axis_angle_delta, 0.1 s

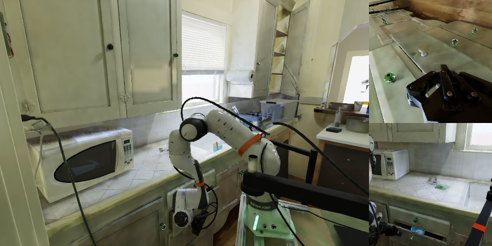R 379 -131 -259, 14 -81 -57, 29 59 -75, 0. Camera 48 813 581, 36 -90 -24, -93 -37 0

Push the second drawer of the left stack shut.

position: 4.0 -1.9 0.5; rotation: -0.56 0.04 0.83 2.5; gripper: 0.0
